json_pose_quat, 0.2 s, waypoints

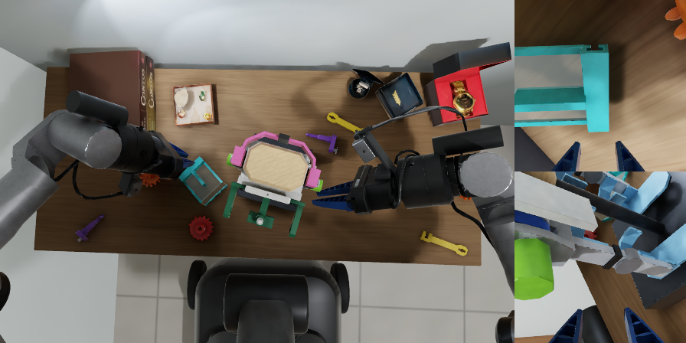R 285 -98 148, -15 85 -50, 49 -37 -79, 28. L 371 194 53, -6 -40 -91, 68 66 -33, 23. Camera 292 5 858, 6 4 -100, 1 -100 -4
{"right": {"position": [0.285, -0.098, 0.148], "rotation": [0.497, -0.825, -0.260, -0.066], "gripper": 0.028}, "left": {"position": [0.371, 0.194, 0.053], "rotation": [0.049, 0.362, 0.908, -0.203], "gripper": 0.023}}

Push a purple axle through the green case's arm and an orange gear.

{"right": {"position": [0.290, -0.097, 0.139], "rotation": [0.476, -0.828, -0.289, -0.058], "gripper": 0.029}, "left": {"rotation": [0.048, 0.363, 0.908, -0.204]}}
